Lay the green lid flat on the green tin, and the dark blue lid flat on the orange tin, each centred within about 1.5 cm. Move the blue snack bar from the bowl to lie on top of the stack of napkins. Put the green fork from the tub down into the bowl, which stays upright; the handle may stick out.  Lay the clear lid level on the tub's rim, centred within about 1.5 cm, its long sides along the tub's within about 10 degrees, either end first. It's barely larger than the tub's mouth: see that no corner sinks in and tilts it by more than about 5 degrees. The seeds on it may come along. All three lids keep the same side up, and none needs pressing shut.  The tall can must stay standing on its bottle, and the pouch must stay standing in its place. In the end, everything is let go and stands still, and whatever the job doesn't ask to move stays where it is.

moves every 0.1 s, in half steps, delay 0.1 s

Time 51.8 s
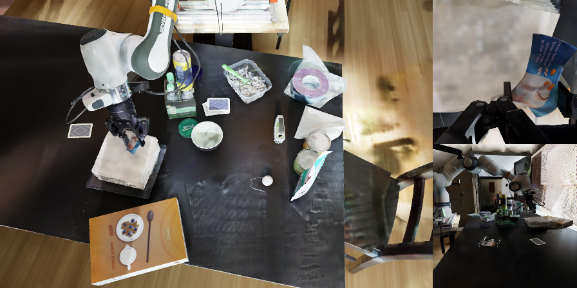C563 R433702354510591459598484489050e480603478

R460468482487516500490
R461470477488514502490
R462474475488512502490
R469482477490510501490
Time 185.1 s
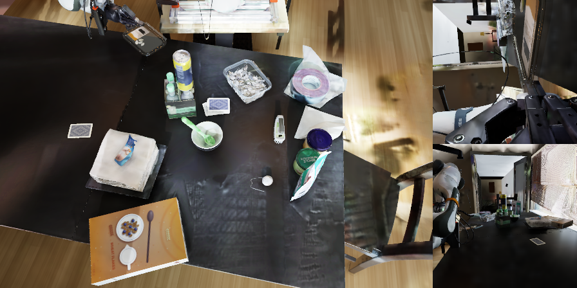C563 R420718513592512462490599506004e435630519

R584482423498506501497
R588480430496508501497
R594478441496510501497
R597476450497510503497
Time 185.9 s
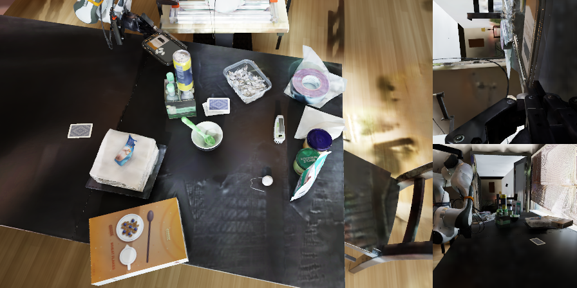C563 R445716499593511464490599505004e447617501

R604478458497510503497
R602478459497510505497
R602478457499510504497
R601478455499510503497e561438462
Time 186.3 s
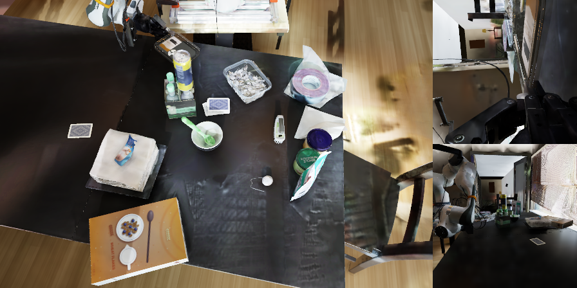C563 R458715495592511463490599506004e454611495

R600478453499510503497e562440466
R598480454499508503497
R598482454499508504497
R596482453501508504497
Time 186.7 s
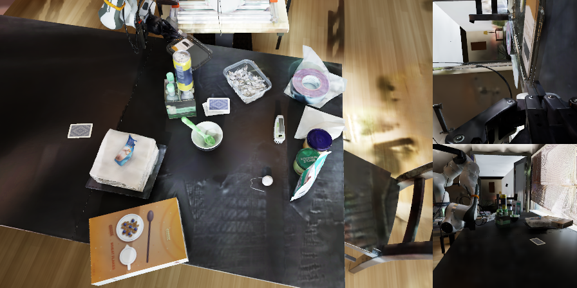C563 R472713490592510462492599506004e461606489

R596480453501510504497
R593480452501510502497
R593480452501510502497
R591482452501510502497
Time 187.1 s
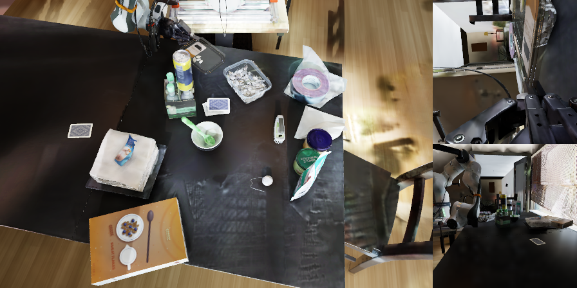C563 R485712484592509461492600506004e469601486

R592484454503510503497
R593484456503508503497
R590486459503508503497
R588486460504510501497
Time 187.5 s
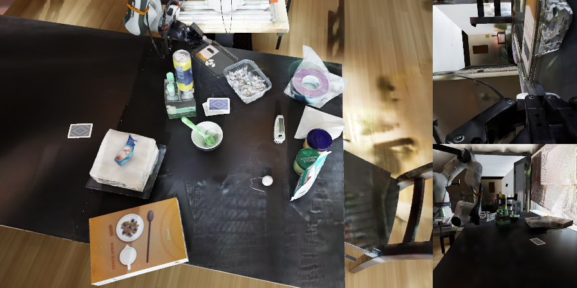C563 R499712479591509460493600506004e476597483

R583490464504512501497
R578492467504512501497
R574494471504512501497
R573496473504512501497
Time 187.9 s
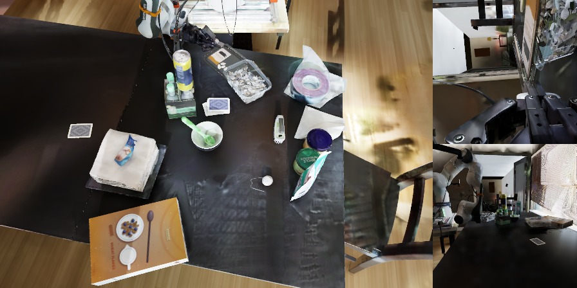C563 R511712475590508458494600506004e481595482

R552494480505510503497
R547494484505510503497
R541494484503510503497e532478500
R539494483503510503497e530480500
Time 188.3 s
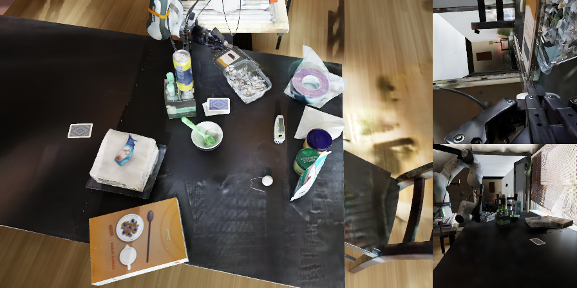C563 R518712473589507455496600508004e485594481

R535496486503508503497
R532496487501506504497
R528496488501506504497
R523496488501506504497
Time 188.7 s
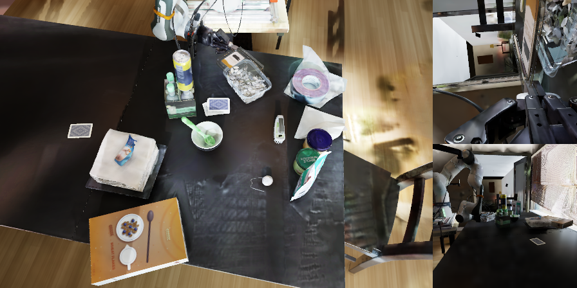C563 R523713471589507454497600509004e487594480

R521496489501508504497
R522496490501508504497
R520496491501506504497
R515496493500504506497
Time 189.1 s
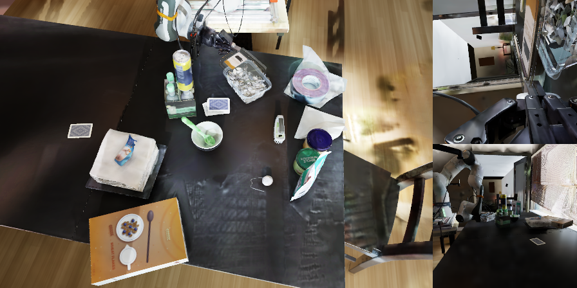C563 R526713471588506453498600509004e488594480

R510496492500504506497
R506494494500504506497
R506494494500504506497
R504494494500504506497
